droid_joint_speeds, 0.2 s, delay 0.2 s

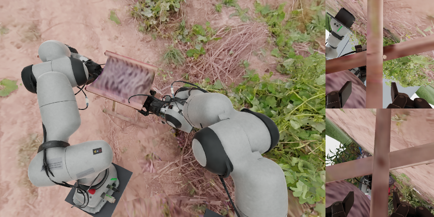R joints 37 44 9 -110 138 123 -31, 427 328 213, 17 97 -16, -74 2 -67, 70. L joints 40 67 9 -70 -53 60 -63, 480 499 203, -5 -99 -11, 82 3 -57, 70. Camera 11 -15 1114, 41 18 -90, 41 -91 0

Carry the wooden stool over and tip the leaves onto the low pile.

[-0.25, -0.79, -0.08, -0.73, -0.38, 0.03, 0.14, 0.22, 0.31, -0.15, 0.04, -0.13, -0.19, 0.08, -0.13, 0.22]
